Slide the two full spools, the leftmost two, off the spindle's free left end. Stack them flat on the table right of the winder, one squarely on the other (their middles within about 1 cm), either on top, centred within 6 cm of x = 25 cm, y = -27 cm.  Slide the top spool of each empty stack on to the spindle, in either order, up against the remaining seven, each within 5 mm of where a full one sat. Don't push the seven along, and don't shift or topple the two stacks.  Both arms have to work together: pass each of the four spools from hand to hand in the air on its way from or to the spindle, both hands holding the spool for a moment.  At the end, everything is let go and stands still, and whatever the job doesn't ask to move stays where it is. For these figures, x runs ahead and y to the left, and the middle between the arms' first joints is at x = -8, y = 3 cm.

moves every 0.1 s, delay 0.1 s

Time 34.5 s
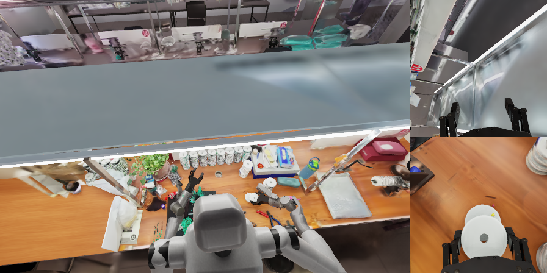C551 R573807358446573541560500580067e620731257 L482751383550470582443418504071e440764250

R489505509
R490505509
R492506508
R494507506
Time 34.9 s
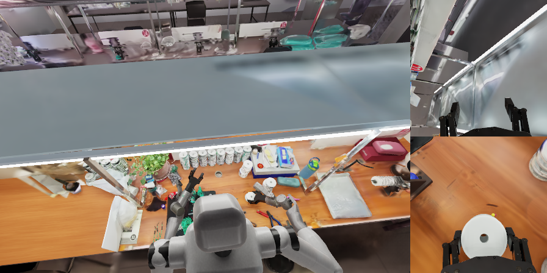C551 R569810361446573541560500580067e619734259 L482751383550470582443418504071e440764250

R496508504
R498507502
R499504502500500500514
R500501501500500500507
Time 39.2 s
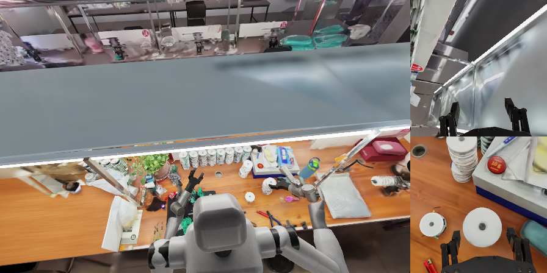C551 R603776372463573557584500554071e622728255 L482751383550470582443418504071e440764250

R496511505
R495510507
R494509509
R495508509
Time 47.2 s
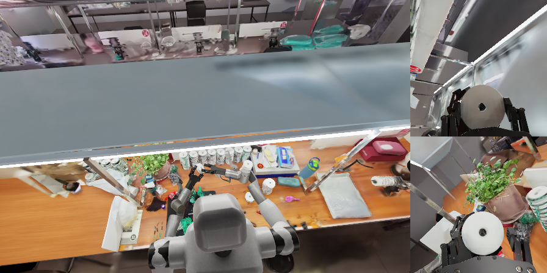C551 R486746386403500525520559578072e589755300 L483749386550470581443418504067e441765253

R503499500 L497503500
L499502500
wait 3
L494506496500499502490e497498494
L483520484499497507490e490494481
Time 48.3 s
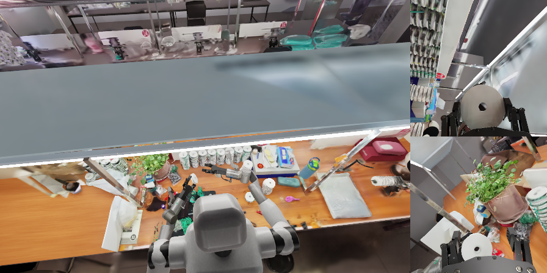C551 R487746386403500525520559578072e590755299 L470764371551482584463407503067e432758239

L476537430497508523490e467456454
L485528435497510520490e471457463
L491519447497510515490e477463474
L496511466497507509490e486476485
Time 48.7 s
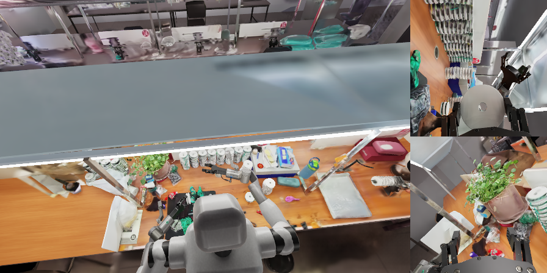C551 R487746386403500525520559578072e590755299 L463778345563502578493401508067e421743223

L499504486499503504490e494489493
L501500496
hold
hold
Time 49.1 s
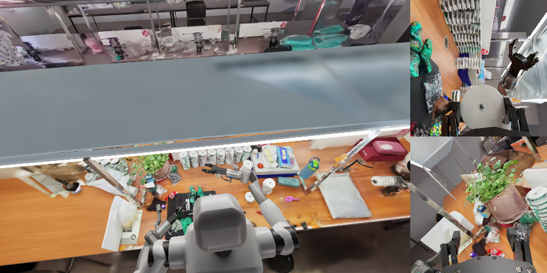C551 R487746386403500525520559578072e590755299 L462780339566507575499400510067e418738219

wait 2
R504504502500501498500e502499500
R516515508503501492500e508496502
R534529516506502483500e517490504
R554538524508503477500e525485506
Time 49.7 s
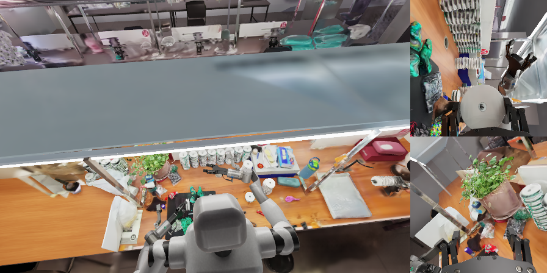C551 R491750387403507525525555580072e593754300 L462779339566507575499400510067e418738219

R572542529508503472500e530480507
R589542533507505468500e533476507
R602534534506506467500e533473505
R608525530504507467500e532472504
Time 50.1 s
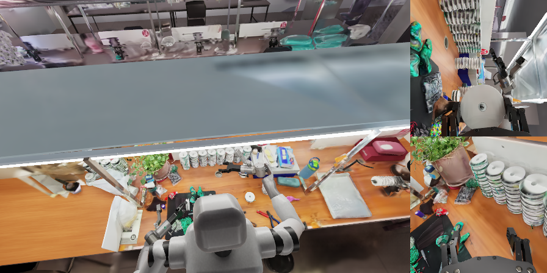C551 R521768399415542532546530583072e604746302 L462779339566507575499400510067e418738219

R607515526503508470500e528472502
R596505519502507475500e523475500
R578500513501506481500e517480500
R548497508500504489500e510488500
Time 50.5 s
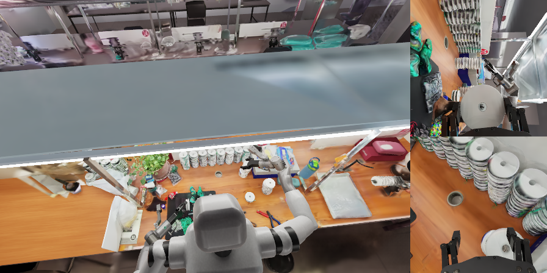C551 R562774409441570541561505579072e614736303 L462779339566507575499400510067e418738219

R519498503500502495500e504495500
R503499501
hold
hold
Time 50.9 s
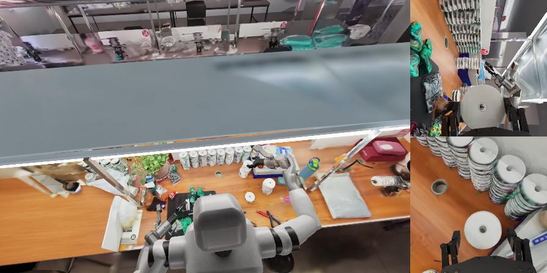C551 R570774410447573543563500578072e617733303 L462779339566507575499400510067e418738219

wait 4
R501504500 L505500500
R501508499 L511500500
R500510498 L513500501
R500510498 L511500501
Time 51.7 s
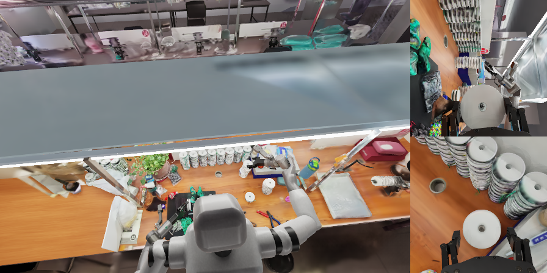C551 R570775410448574543563500578072e616734303 L465780339566507575500400510067e419738219

R500509499 L510500502
R499509500 L510500502
R497508502 L511499502
R495508504 L512499502
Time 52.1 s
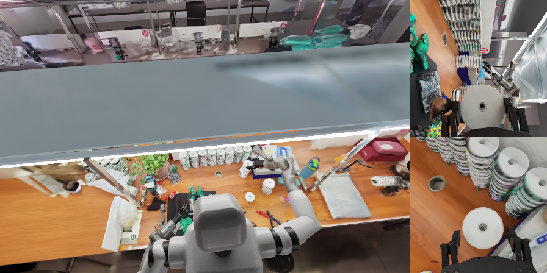C551 R570779410448574543563500577072e616735302 L469780340566507575500400510067e421740219

R494507505 L513499501
R494505505 L515500501
R494505505 L514500501
R493505504 L514500501
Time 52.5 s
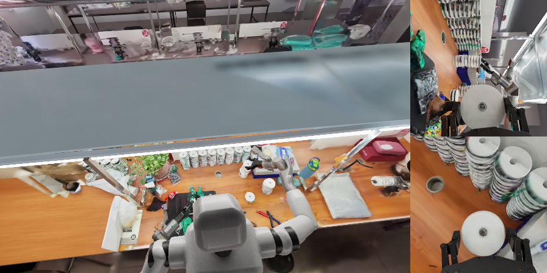C551 R568782411448574543563500577072e614736303 L473780340566507575500400510067e422741219

R495503503500500501483 L509500500500500500514
R498501501500500501483 L504500500500500500506
R499500501500500500488
R499500500500500500489
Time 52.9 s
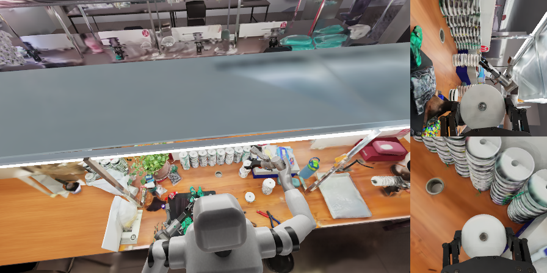C551 R567783412447573543563500577067e613737304 L476779340566507575500400509071e424741219

R499500500500500500489
R499500500500500500489
hold
R499496500 L497499496
R500491500 L494499491
R500488500 L491499488
R501487501 L491500489
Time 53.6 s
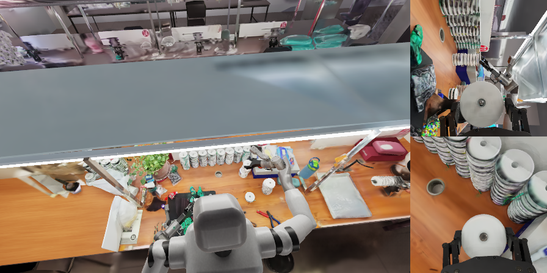C551 R567781412448574543564500577066e613736304 L475779338566507575499400509071e423740217

R501491501 L494500493
R501491501 L493500496
R500491500 L490500497
R501490501 L490500498
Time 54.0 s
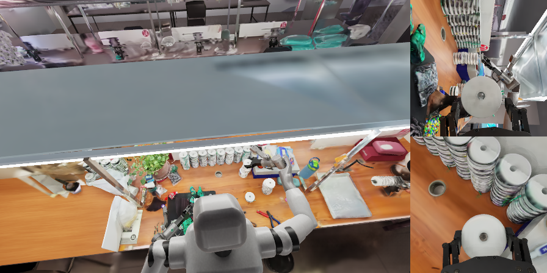C551 R567778412448574543564500577066e614736305 L472779336566507575499400509071e422737216

R501491501 L490501498
R501492501 L491501499
R501492501 L491502499
R501492501 L492501499
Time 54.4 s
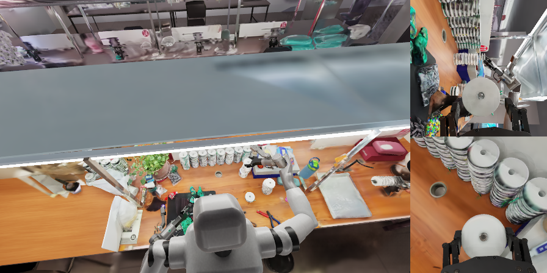C551 R567776412448574543564500577066e614735305 L469779335566507575499400509071e421736216

R501492501 L493500499
R500493500 L494499499
R501494500 L494498499
R501494500 L494498499
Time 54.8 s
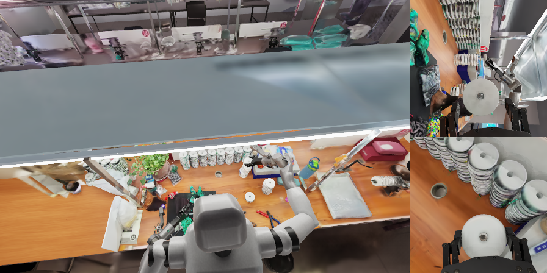C551 R566774412448574543564500577066e615734305 L467779335566507575499400510071e420736216

R501494501 L495497499
R500494501 L496498500
R501492500 L496493500
R501489500 L496489500
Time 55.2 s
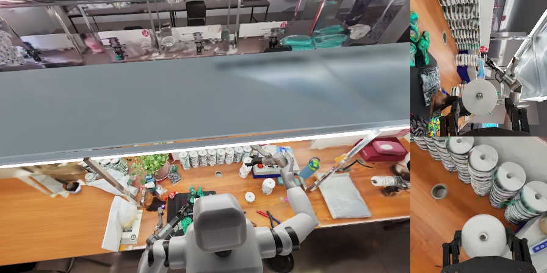C551 R566772412448574543564500577066e615734306 L465778335566507575499400510071e420735215

R501491501 L497492499
R501495501e504494500 L499498499
R501498500e504495500
hold
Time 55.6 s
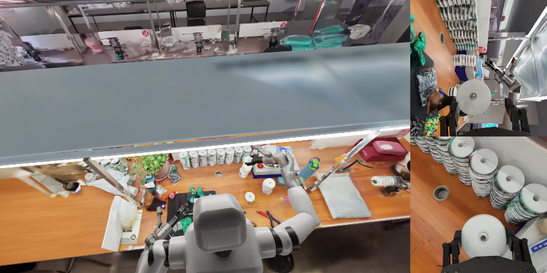C551 R566770412447573543564501577066e616732306 L464775335566507575499400509071e419734215

hold
hold
L499499504500499499500e500503502
L499497516500496496500e505512506
L499493533501493491500e512525514
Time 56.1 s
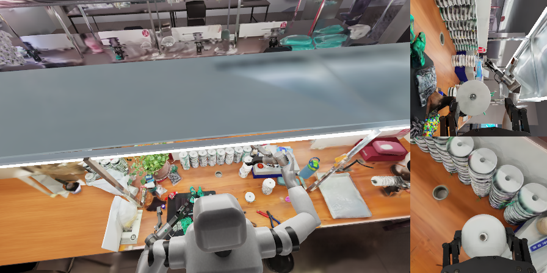C551 R567769412448574543564500577066e616732306 L464775336565506576498400510071e420735216

L502488547502491487500e518535522
L506482557503490484500e521541531
L513476563503492481500e524543539
L520470564502495479500e526542546
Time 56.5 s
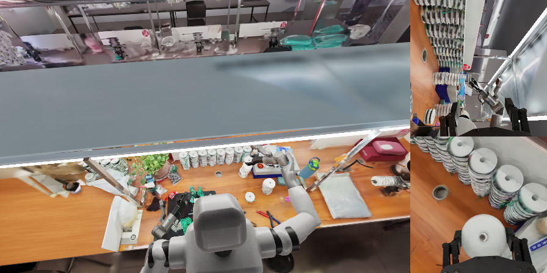C551 R567769412448574543564500577066e616732306 L465770354555493583478403507071e426747225

L526464562502498479500e526537550
L531461555503501481500e524530550
L532462546503503484500e521522547
L528467534502504487500e516515538
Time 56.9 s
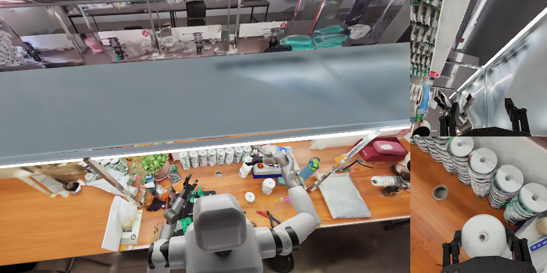C551 R567769412448574543564500577066e616732306 L475757377549476584451413504071e435761242

L518478520501503492500e510508524
L507491509501501497500e504503510
L501498503
hold
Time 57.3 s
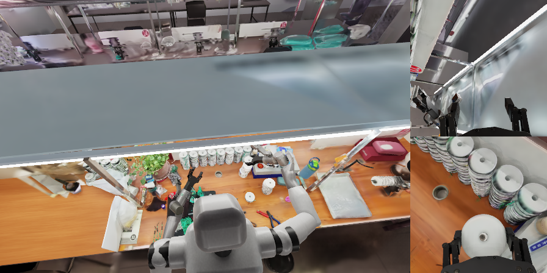C551 R567769412448574543564500577066e616732306 L481750384549470582444417504071e438764251

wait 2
R491500500500499502490e498502501
R469501497500497508490e493508502
R439501493500494516490e485517502
R414499486499492523490e478524502
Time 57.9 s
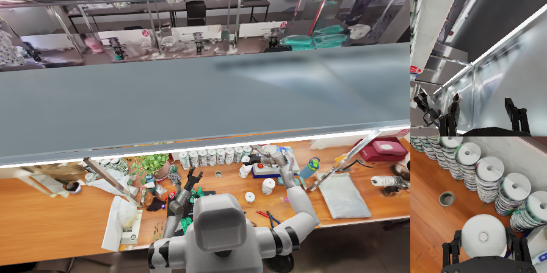C551 R558769412441569542561505579066e614734306 L481749385549470582443418504071e438764251

R399492480497492528490e472528501
R393482475496493531490e467530500
R396473472495494533490e464530498
R406466471493495533490e463527496
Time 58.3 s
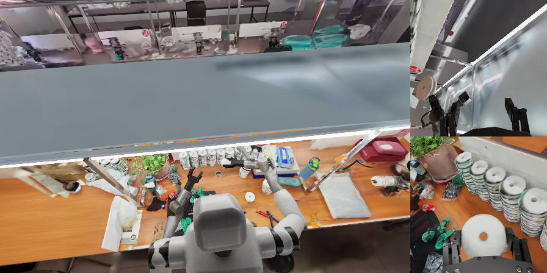C551 R519762403414540532546531583066e603744307 L481749385549470582443418504071e439764252

R421463473492496530490e465524495
R437464477492497526490e468519495
R455471482492498520490e475514495
R474483489495499512490e485508496
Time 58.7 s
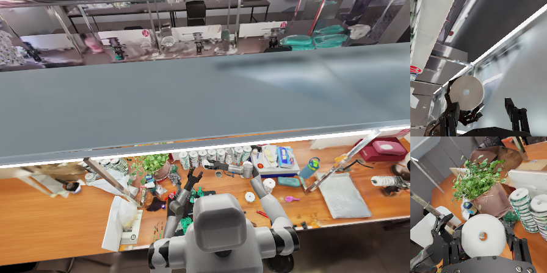C551 R490747393403506526524555580066e591753305 L481749385549470582443418504071e439764252

R490494495498500505490e494504498
R498500499
hold
hold
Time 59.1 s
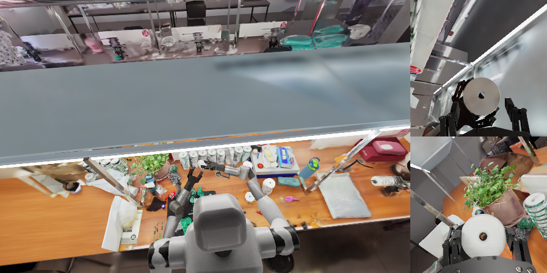C551 R485744391403500525520559578066e587754304 L481749385549470582443418504071e439764252

hold
R497502498 L503498501
R495504497 L505496503
R495504497 L504496502
R496504497 L504497502
R497503496 L504498503
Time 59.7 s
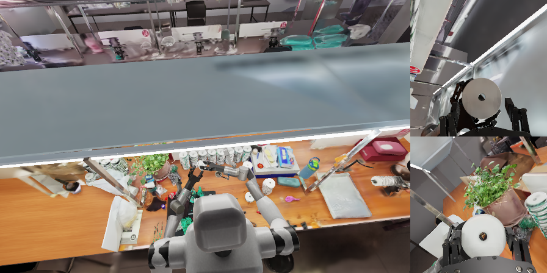C551 R484745390403499525520559578066e587755303 L482749386549470582443418503071e439764252

R497503495 L504497504
R497502495 L503499504
R497502495 L503499504e507502503
R497502495 L503500504e507502503
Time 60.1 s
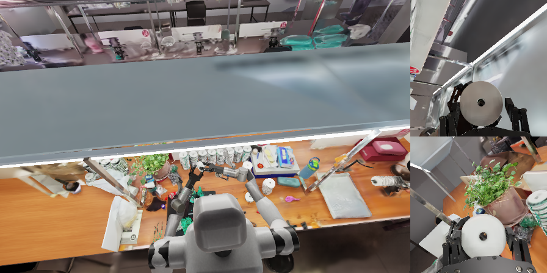C551 R483746388403499525520559578066e587755302 L483748387549470582443418503071e440765254

R498502496 L501499503
R499502498 L500500502500500501482
L500500500500500501482
L499500500500500500487
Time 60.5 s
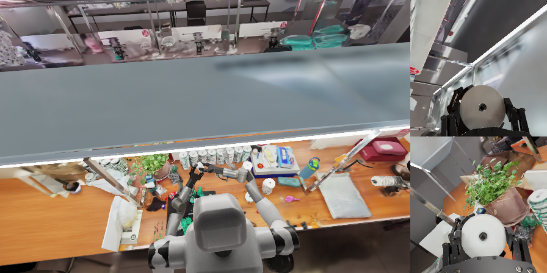C551 R482746387403499525520559578066e587756302 L484747388549470582443418503067e442765255

L500500500499500500488
L500500500499500500488
hold
hold
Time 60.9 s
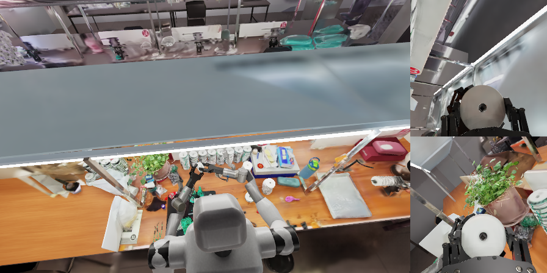C551 R482746388403499525520559578066e587756302 L484748388549470582444417504067e442765255

hold
hold
R500500500500500500514
R500500500500500500507
R500500500500500500505
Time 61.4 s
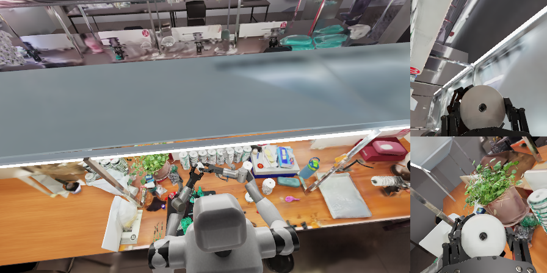C551 R482746387403499525520559578069e587756301 L484747388549470582443418504067e442765255

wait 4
R502498500 L498502500
R504498500 L496502500
R505498501 L496502500
R505498502 L495503499
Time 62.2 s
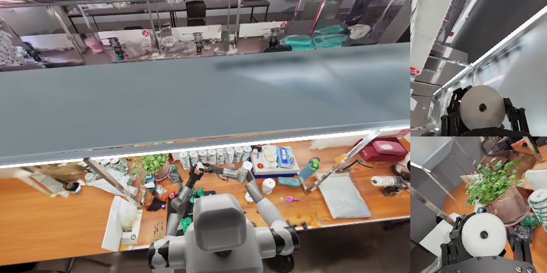C551 R483746387403499525520559578071e587756301 L483748388549470582443418504067e441765255

R505497501 L495503499
R505497501 L495503500
R505498501 L496502500
R506498501 L495502500
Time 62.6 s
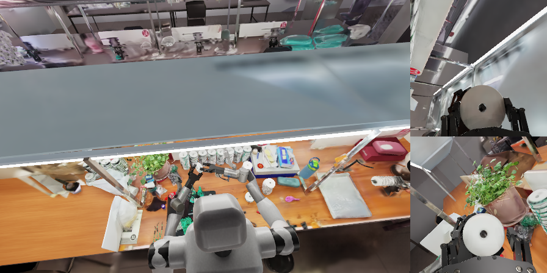C551 R484745387403499525520559578071e588755301 L482748388549471582443418504067e441765254

R505498501 L496502500
R503499501 L497501500
R502499501
hold
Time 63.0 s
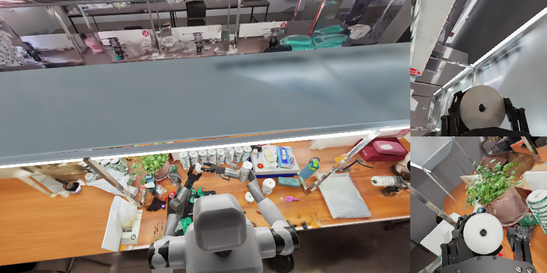C551 R485745387403499525520559578071e588755301 L480749388549471582443418504067e440765254

hold
hold
hold
L496506496500500502490e496499496
L485520484500498507490e490495482
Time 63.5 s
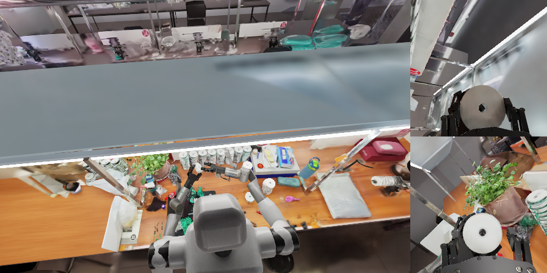C551 R485745388403499525520559578071e588755301 L480749388549471582444417504067e439764253

L472537467499496514490e481487464
L465548451498497520490e474478450
L465550438498500524490e469469445
L470546429498504525490e468461446
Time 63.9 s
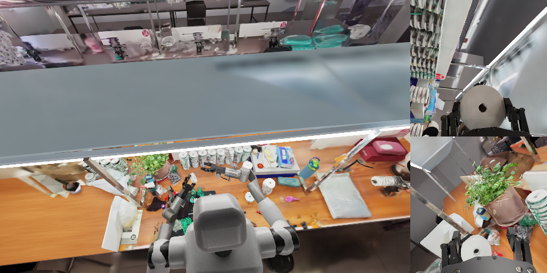C551 R486745388403499525520559578071e588755301 L470763373552482584463407503067e432758240

L479539427497508523490e468456451
L488530432497510519490e472457461
L495520445497510515490e478463473
L498511465498507509490e487476484
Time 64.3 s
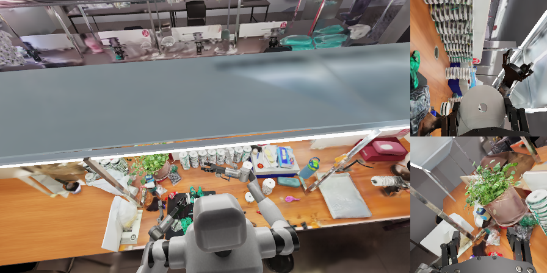C551 R486745388403499525520559578071e588755301 L463778346563502578494401508067e421744223

L499504485499503503490e494489493
L500501496
hold
hold
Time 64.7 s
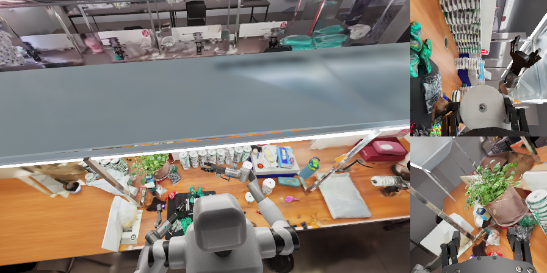C551 R486745388403499525520559578071e588755301 L463780340566507575499400510067e418739219

hold
L506499500
L511500500
L513501500
L512500501
L510499502
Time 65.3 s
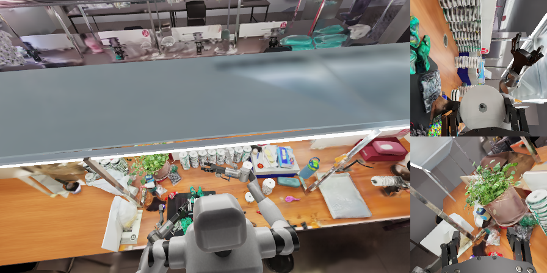C551 R486745388403499525520559578071e588755301 L466780339566507575499401510067e420739219

L510500502
L510500502
L510499502
L512499501
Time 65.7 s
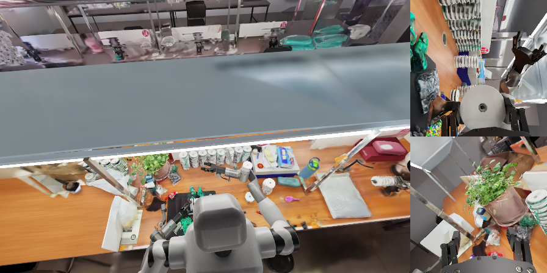C551 R486745388403499525520559578071e588755301 L470780340566507575499401510067e421740219

L512499501
L508500501500500500514
L505500500500500500506
L503500500
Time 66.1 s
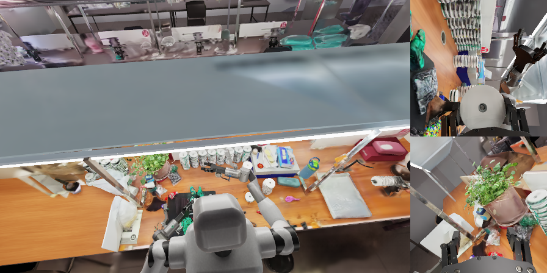C551 R486745388403499525520559578071e588755301 L473780340566507575499400510069e422741219

hold
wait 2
L497500496
L493499492
L491499489
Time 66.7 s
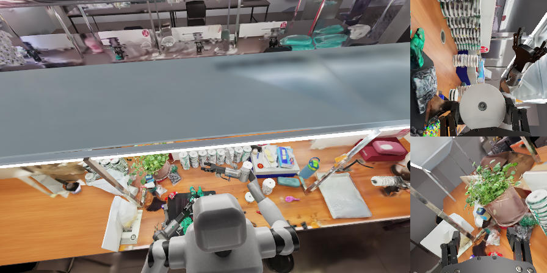C551 R486745388403499525520559578071e588755301 L473779339566507575499400510071e423740218

L491499488
L489500490
L487501493
L491502497
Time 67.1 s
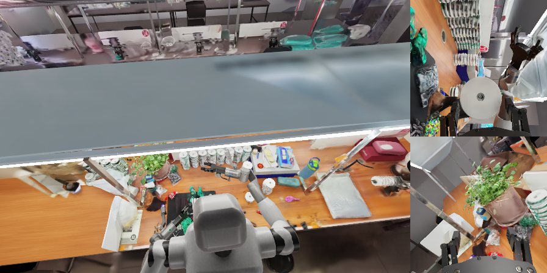C551 R486745388403499525520559578071e588755301 L469779336566506575499400510071e421737216

L492499498
L492497498
L492496498
L494492498
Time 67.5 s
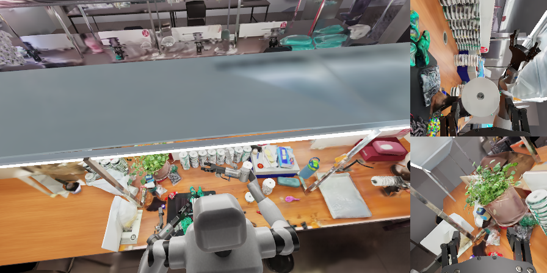C551 R486745388403499525520559578071e588755301 L466779335565507575499401510071e420735215

L496488499
L498492499
L499498499
hold
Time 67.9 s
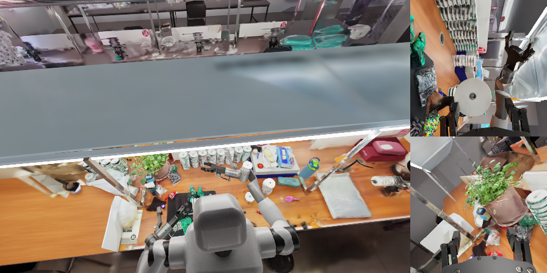C551 R486745388403499525520559578071e588755301 L464775335565507575499400510071e419734215

hold
hold
hold
hold
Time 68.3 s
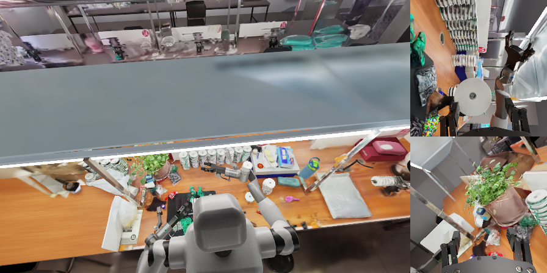C551 R486745388403499525520559578071e588755301 L465775335566507575499400510071e419733215

hold
hold
hold
hold
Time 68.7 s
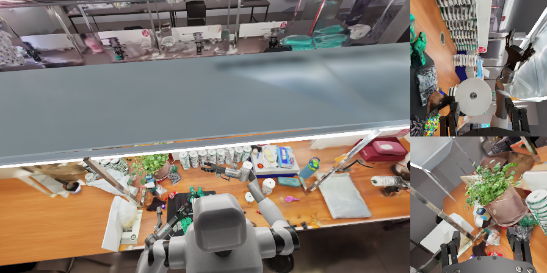C551 R486745388403499525520559578071e588755301 L464775335566507575499400510071e419733215

hold
hold
hold
